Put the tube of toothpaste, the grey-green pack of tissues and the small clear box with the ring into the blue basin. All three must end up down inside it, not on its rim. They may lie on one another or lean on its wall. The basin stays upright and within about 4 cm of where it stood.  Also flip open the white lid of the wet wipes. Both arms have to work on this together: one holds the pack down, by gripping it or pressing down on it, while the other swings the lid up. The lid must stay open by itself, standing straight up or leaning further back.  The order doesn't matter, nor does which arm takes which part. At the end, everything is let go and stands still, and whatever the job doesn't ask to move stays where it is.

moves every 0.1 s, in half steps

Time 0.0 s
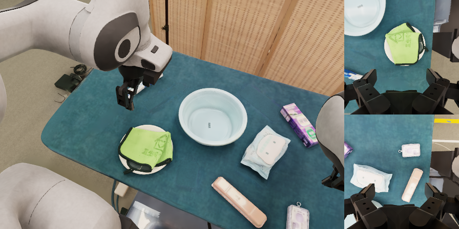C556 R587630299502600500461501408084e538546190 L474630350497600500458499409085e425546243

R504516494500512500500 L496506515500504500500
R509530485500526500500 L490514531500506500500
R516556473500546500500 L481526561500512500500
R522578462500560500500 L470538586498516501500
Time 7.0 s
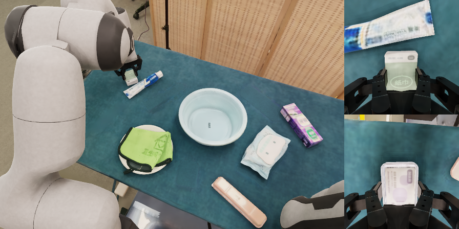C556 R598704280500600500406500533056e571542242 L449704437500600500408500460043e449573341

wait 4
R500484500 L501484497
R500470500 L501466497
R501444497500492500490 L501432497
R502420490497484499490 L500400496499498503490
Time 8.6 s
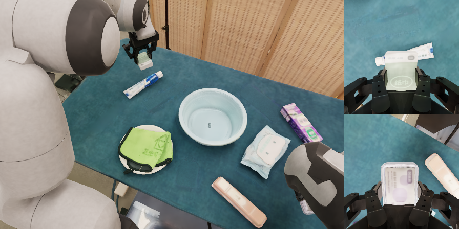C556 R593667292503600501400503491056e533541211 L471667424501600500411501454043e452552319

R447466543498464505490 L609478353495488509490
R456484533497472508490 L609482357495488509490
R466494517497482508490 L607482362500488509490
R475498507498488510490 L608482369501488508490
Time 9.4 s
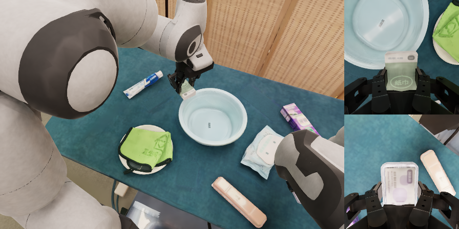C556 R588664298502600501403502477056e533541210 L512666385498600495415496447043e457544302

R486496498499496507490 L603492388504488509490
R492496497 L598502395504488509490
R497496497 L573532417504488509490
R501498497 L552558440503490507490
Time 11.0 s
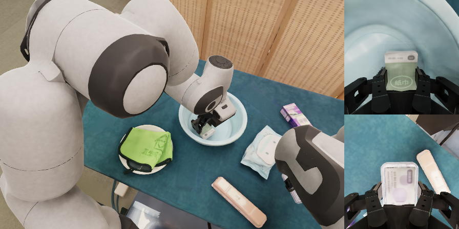C556 R587664298499600500403499476056e532542210 L529700364497600494419494441043e472554311

L489520516505498506490
L489510516505498506490
L492502517504498505490
L495498518504498505490
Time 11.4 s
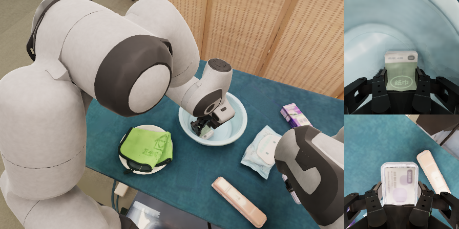C556 R587664297499600500403499475056e531542210 L528702364496600494419493442043e473555312

L494498516504498505490
L494498516504498505490
L496498515504498505490
L498498510
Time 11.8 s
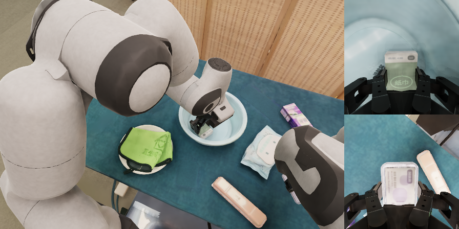C556 R587664297499600500403499475056e531542210 L527702366495600496420494441043e473555312

L502500504
hold
hold
hold
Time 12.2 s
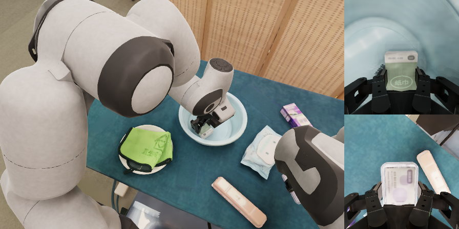C556 R587664297499600500403499475056e531542210 L528702366495600496420494441043e473555312

hold
L496498500
L496498500
hold
hold
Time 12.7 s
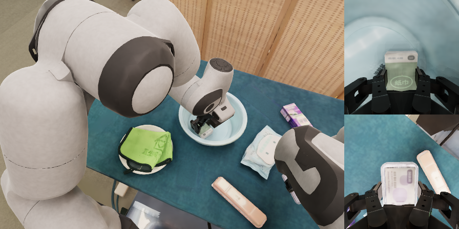C556 R587664297499600500403499475056e531542210 L528702366494600496420493440043e473555312

hold
hold
L500498500500500500516
L500498500500500500516
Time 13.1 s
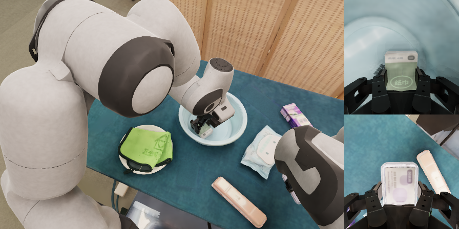C556 R587664297499600500403499475056e531542210 L528702366494600496420493441046e473555312

L500498500500500500516
L500498500500500500512
hold
hold
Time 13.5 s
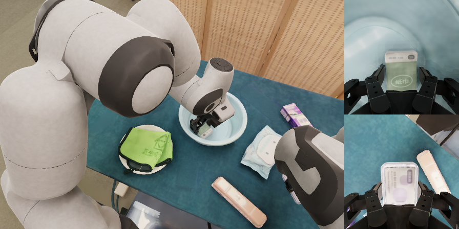C556 R587664297499600500403499475056e531542210 L528702366494600496420493441060e473555312

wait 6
L499482498
L499464498
L503442501
L505426502
R491500515 L511404504499498498500
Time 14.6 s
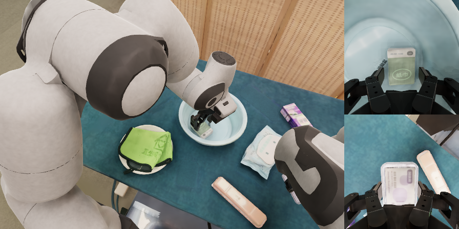C556 R586664297499600500403499475056e531542210 L528695367493600496420492440060e471552309

R483500532499498498490 L513390505499496498500
R466500561501494497490 L509374505501476497500
R453500587501492497490 L502362504500456496500
R436502621502490499490 L480372518502440495525
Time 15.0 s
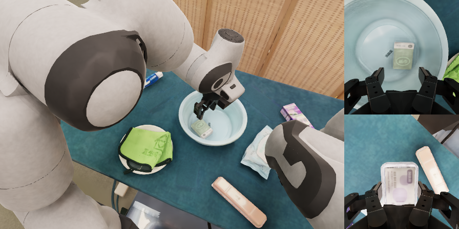C556 R582663303501600500404501471056e531541213 L529676370493600497428493431061e464547302

R422506644502488499490 L459386531502432495525
R414510661503488501490 L428424560502428495523
R412512671503486501490 L407456581499426494515
R414514674502486499490 L394488596499428494506
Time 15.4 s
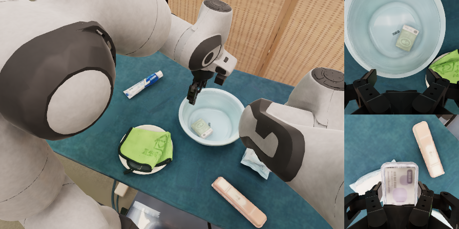C556 R569662323503600500407503463056e538539224 L517663380495600498456496410085e457543297

R414514676502486499490 L389508604499430494500
R415516678503486501490 L392516607499432494500
R416516680505486502490 L400522610499434494500
R417518682503486503490 L405526615499434494500
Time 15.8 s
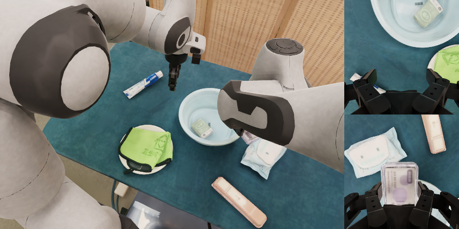C556 R557662345506600502412506453056e550540241 L497663395496600498489497401085e454544302

R414518681503488503490 L407528620502434495500
R414532670501488502490 L406528623502434495500
R415546658499488503490 L405528626502434495500
R435578625498488501490 L410536623502436495500
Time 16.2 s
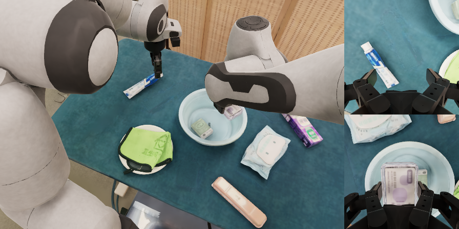C556 R544663367505600505416507446056e562547259 L480664412497600499522499403085e454547310

R456602597497488499490 L413542620502438495500
R478616563497492497490 L435560599502440495500
R490616542498494496490 L454574579502442495500
R499606531 L481576555502454495500
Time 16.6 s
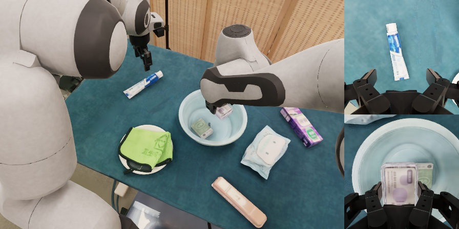C556 R541677373504600502420504441056e567556272 L467670424498600498550500413085e454553319

R501596528 L498572540505464496500
R501590526505500498490 L509552529505478496500
R500588524505502498490 L511532524505486496500
R497580523505502498490 L511518519504492494500
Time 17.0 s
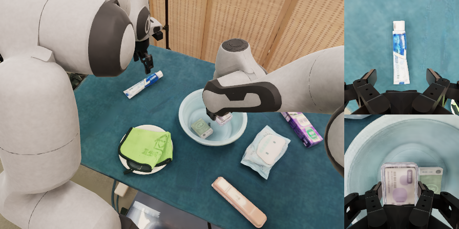C556 R543689374504600501420504440056e569561278 L466677426497600498559500419085e456556324

R495572522507502497490 L511510519504494494500
R493564523507502497490 L510510517504496494500
R490556522507500497490 L509512516505496496500
R489552520507500497490 L506514513
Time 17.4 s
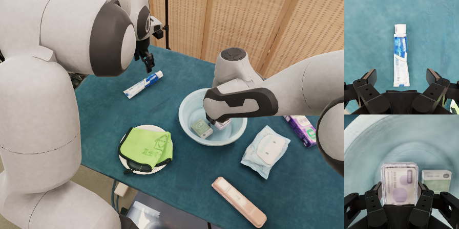C556 R544696374504600501420504440056e570565281 L467677427499600499560500420085e456557324

R489550520507500497490 L504512509
R489540520507502497490 L502508505
R489532520505502498490
R491524519505502498490
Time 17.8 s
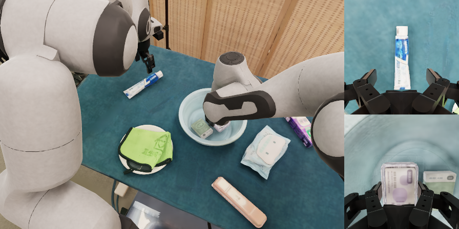C556 R543699374504600501420504441056e570567283 L467679429499600500561500421085e457558325

R491518519507500497490 L500496500
R492518517507500497490 L499496498
R492518517507500497490 L498498496
R490518513 L498498496
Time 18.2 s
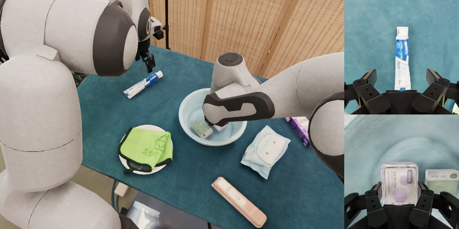C556 R543700376505600503420506441056e569568284 L467678429499600500561500421085e457558325

R493512510 L498498496
R496506506 L498498496
R502500504 L500498496
R503498503 L500498496
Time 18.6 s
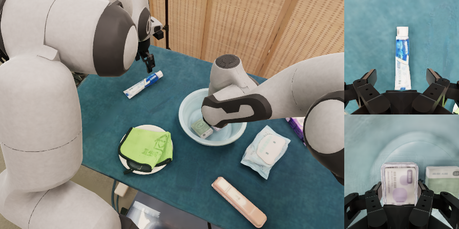C556 R542702377506600504420507441056e569569285 L467678429499600500561501421085e457558325

L500498496
L498498496
L498498496
L498498496
L500498496
L500498496
L500498496
L500498496
L500500496
hold
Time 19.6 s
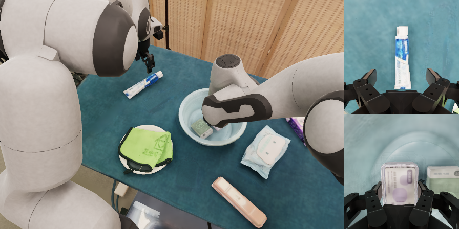C556 R543702377506600504420507441056e569569285 L467678428499600500561500420085e457557325

hold
hold
hold
hold
R499498498498500501514 L501500502500500500493
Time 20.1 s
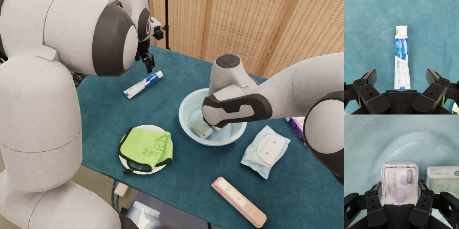C556 R543702377506600504420507441056e569569285 L467678428499600500561500420083e457557325

R499498498498500501510 L501500502500500500493
R499498498498500501510 L501500502500500500495
hold
hold
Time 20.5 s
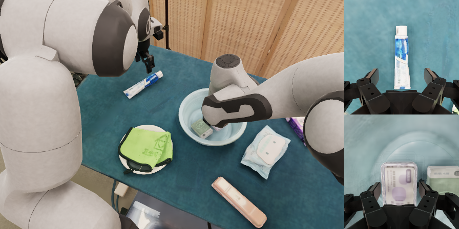C556 R542702377505600504420507441066e569569285 L467678428499600500561500420078e457557325

hold
hold
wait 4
R500484496 L501516502500500500494
R499466498 L501534502500500500494
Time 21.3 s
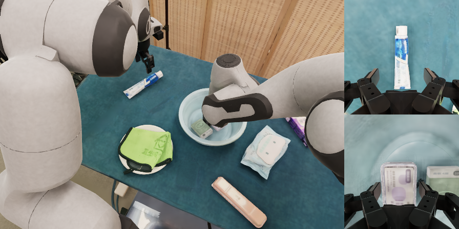C556 R542701377505600504419506441066e569569285 L467678428499600500561500420074e457558325

R498440496 L501562502
R498420496 L501588502
R497396493502498499500 L502598504
R494380487 L502598504
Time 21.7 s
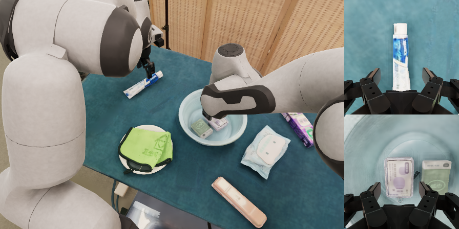C556 R541691378503600504419505441066e569564280 L467688427499600500561500420072e458561328

R505360476509494505500 L501584506
R516346467514490511500 L500572509
R555360436518486516460 L498558510
R591380409521484517460 L499552512
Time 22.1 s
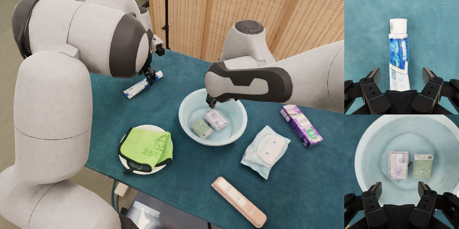C556 R541669376493599509422500437058e568553267 L467697427498600499560501420072e460565332

R621428384523486516460 L499548513
R640468367523488512460 L499546513
R648498360524490509460 L502536514
R647510358522490505465 L502526514
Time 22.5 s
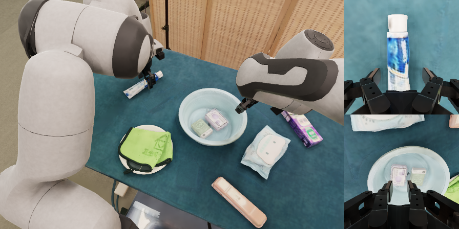C556 R558662360476596517428494431021e563543249 L467702426498600499560501420072e461567334

R647512362523490503474 L502518514
R647508364523492503483 L502514514
R633522377520490504492 L502514514
R615534389518490507500 L502514514
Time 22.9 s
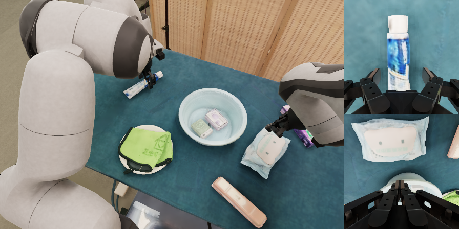C556 R578665343469591526432498427001e555540241 L467702427499600500561501420072e461568334

R581556418515490509500 L499514513
R555576441514492511500 L500510509
R529574467510492509499 L500506504
R517570484508496507499
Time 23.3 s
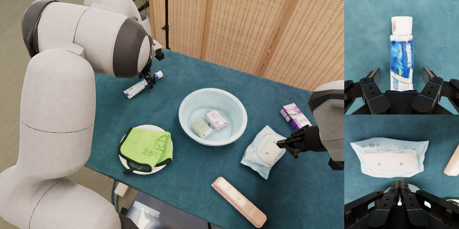C556 R585673334462587530436499423001e561540241 L467704428499600500561500421072e460569336

R515550495
R517532499
R521516502
R523508503502504495499
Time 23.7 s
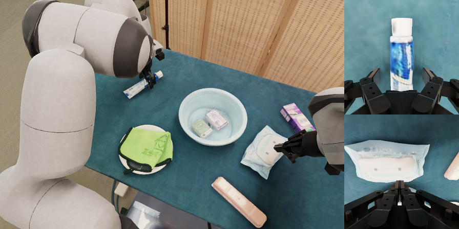C556 R586678333460586531437498422001e566542243 L467704428500600500561500420072e460569336

R519504503
R512504501
R503504501
hold
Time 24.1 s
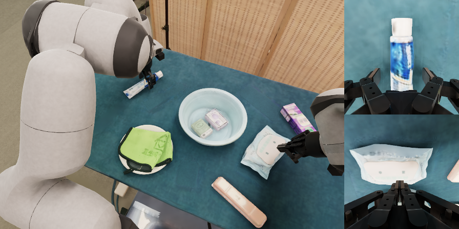C556 R588678333461587532436500423001e567542243 L467704428500600500561500420072e460569336

R496502502
hold
hold
hold
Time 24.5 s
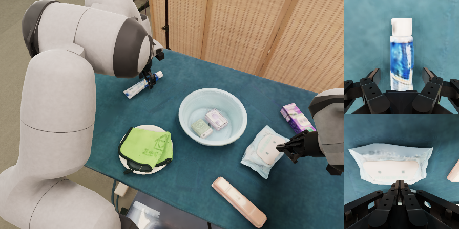C556 R588678334461587532436500423001e567542244 L467704428500600500561500420072e460569336

hold
hold
hold
hold
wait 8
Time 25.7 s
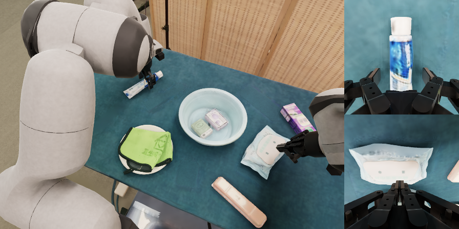C556 R588678334461587532436500423001e567542244 L467704428500600500561500421072e460569336

L501500502500500500460
L501500502500500500460
L501500502500500500460
L501500502500500500460
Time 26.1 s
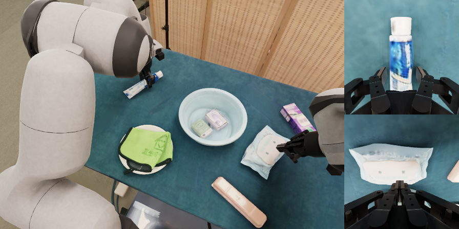C556 R588678334461587532436500423001e567542244 L467704428500600500561500421047e460569336

L501500502500500500460
L501500502500500500460
L500502500500500500466
L500502500500500500467
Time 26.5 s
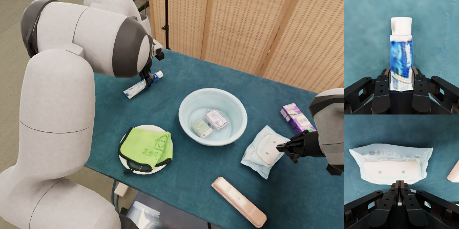C556 R588678334461587532436500423001e567542244 L467704428500600500561500421033e460569335

L500502500500500500467
L500502500500500500467
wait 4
L500484500
L500466500
L500434500
L499404498497502503490
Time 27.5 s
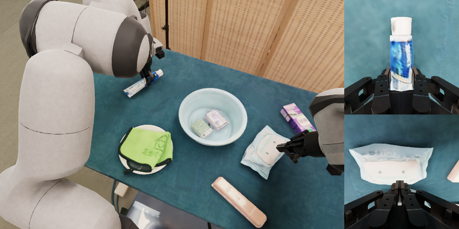C556 R588678334461587532436500423001e567542244 L468701429500600501561501420033e460567334

L506368489495504504490
L512342482494506507490
L533336461493508510490
L551338442492508512490
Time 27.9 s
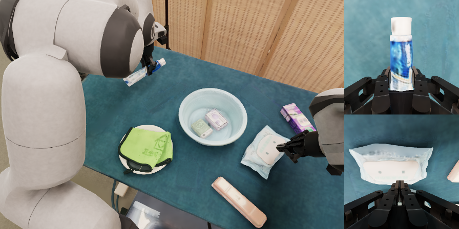C556 R588678334461587532436500423001e567542244 L472680427499600498557499418033e459559325

L578368419493506514490
L594396401494506516490
L605436387496506515490
L609462381496506515490
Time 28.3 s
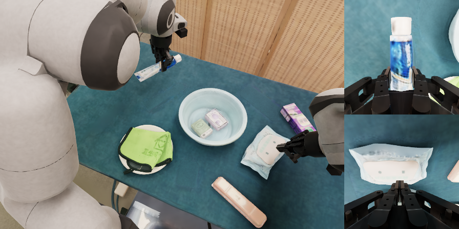C556 R588678334461587532436500423001e567542244 L489665414495600496553499415033e460551314

L611478380497504512490
L610484383497504512490
L610484387498504514490
L609480390498504514490
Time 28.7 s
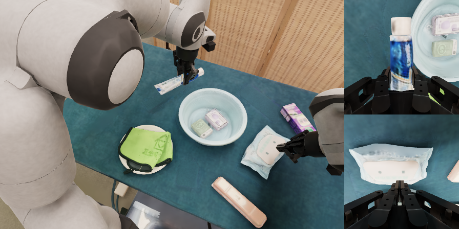C556 R588678334461587532436500423001e567542244 L510665396491599492550498413033e463548307

L610480394499504513490
L612478397499504513490
L604490405501504513490
L597502413501504513490
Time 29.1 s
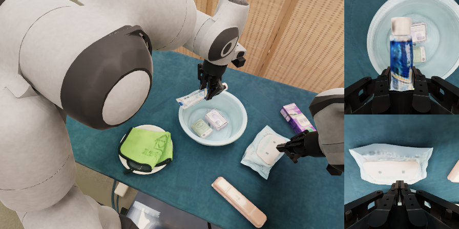C556 R588678334461587532436500423001e567542244 L531665376488599490546497411033e468548303

L572532441502504514490
L550560465502504514490
L522580495502502514490
L508588518503500512490
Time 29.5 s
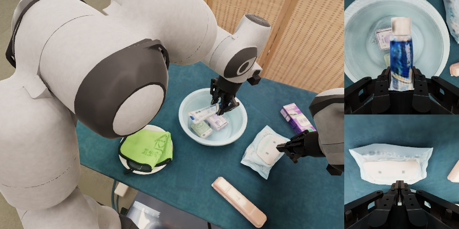C556 R588678334461587532436500423001e567542244 L537673368483598488544497410033e472550303

L501584532505498506490
L498580536506498504490
L498564536506498504490
L499554533506498504490
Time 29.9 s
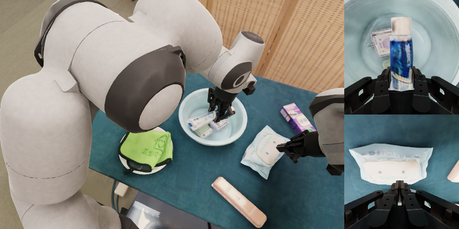C556 R588678334461587532436500423001e567542244 L536685369482598488544497410033e477555307

L502542530507500501490
L504536529507500501490
L506532528507500501490
L505536526507500501490
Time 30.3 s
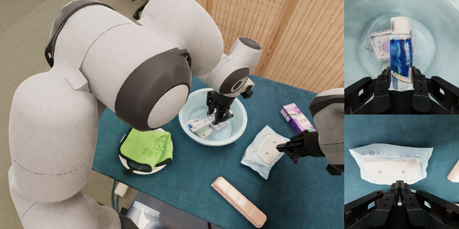C556 R587678334461587532436500423001e567542244 L536690369482598488544497410033e479557309

L505530526507500501490
L504522524505500502490
L504516524505500502490
L502514523
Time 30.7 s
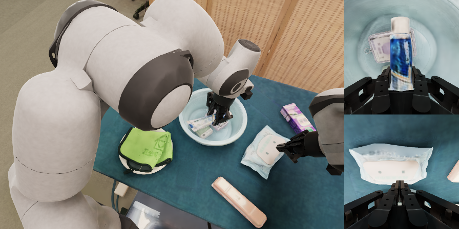C556 R587678334461587532436500423001e567542244 L536691370482598489544498410033e480558310

L502514523
L502514523
L501514522
L502512514
L501508508
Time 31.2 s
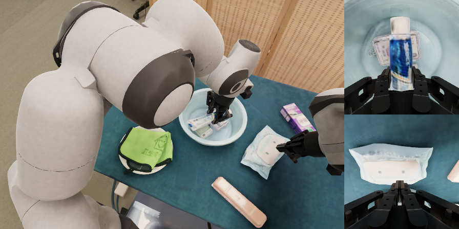C556 R587678334461587532436500423001e567542244 L536693372481598490544500410033e481559311

L502506504
hold
hold
hold
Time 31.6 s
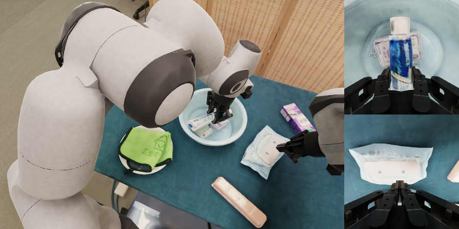C556 R587678334461587532436500423001e567542244 L537693373481598491544500410033e481559311

hold
hold
L499500498500500500519
L499500498500500500519
L499500498500500500519
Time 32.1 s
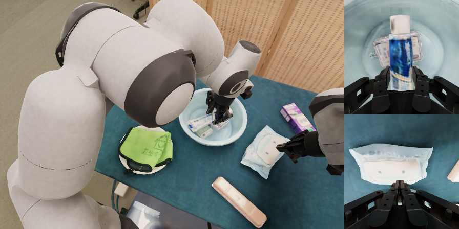C556 R588678334461587532436500423001e567542244 L536694373481598491544500410042e481560312

L499498498500500500513
L502490499500500500505
L504486498
L504486498
